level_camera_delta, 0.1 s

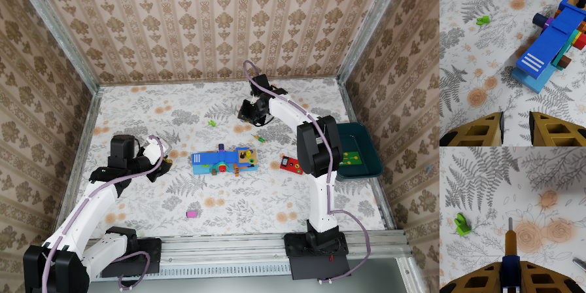R 74 858 614, -39 87 31, 88 45 -16, 13. L -197 786 397, 55 65 52, 67 2 -74, 21. Camera 939, -2 87 49, 100 2 0

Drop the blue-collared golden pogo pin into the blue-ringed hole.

R515455475486524506487 L498504496496498500499
